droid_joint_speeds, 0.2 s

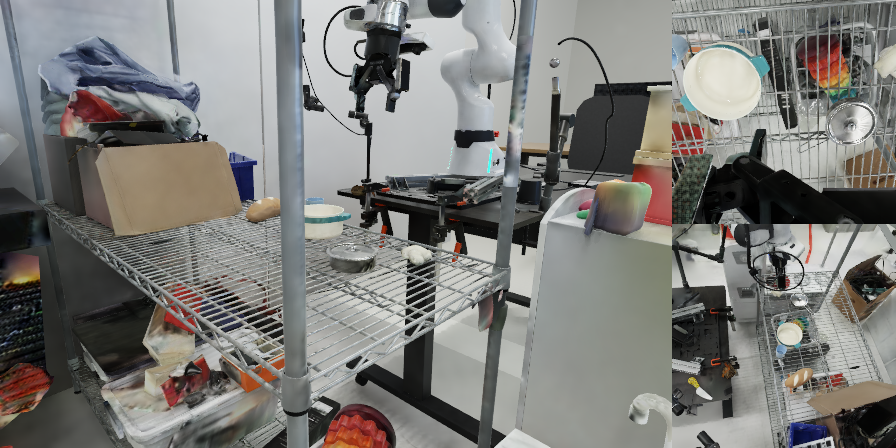R joints 4 6 8 -125 -4 141 15, 575 123 287, 16 1 -99, 0 100 0, 84. Camera 1252 810 293, -62 -74 -25, -77 64 0

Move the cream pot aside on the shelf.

[-0.01, 0.07, -0.01, 0.01, -0.02, 0.06, 0.04, 0.40]
